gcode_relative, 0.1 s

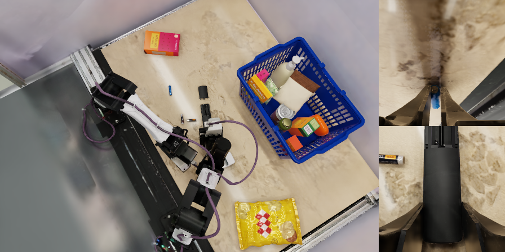R 304 -11 19, 35 80 -48, 92 -40 0, 38. L 128 49 12, -4 13 -99, -97 -23 1, 9. Camera 104 -206 1184, 12 21 -97, 86 -51 -1

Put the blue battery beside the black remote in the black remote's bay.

T1 G91 G1 X0.0 Y0.0 Z0.0 A0.0 B0.0 C0.0 S0.0
T2 G91 G1 X-0.3 Y2.9 Z13.3 A0.0 B0.0 C0.5 S0.0
